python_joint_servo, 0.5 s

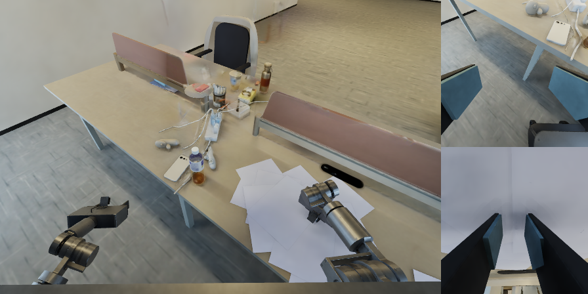R joints 132 -105 91 36 -26 -72 64, 475 -396 31, 17 -20 -97, 75 66 0, 26. L joints -79 -91 106 -99 21 43 -25, 480 402 112, 75 1 -67, 2 -100 1, 82. Torso joints 119. Base. Camera 71 3 846, 70 -1 -71, -1 -100 1
right.servo_j([2.298, -1.831, 1.590, 0.632, -0.448, -1.259, 1.109])
right.gripper.move(0.026)
left.servo_j([-1.377, -1.588, 1.843, -1.729, 0.372, 0.749, -0.429])
left.gripper.move(0.082)
torso.move(0.119)
base.move(0.000, 0.000, 0.000)

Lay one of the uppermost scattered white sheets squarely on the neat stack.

right.servo_j([2.302, -1.814, 1.524, 0.602, -0.392, -1.242, 1.156])
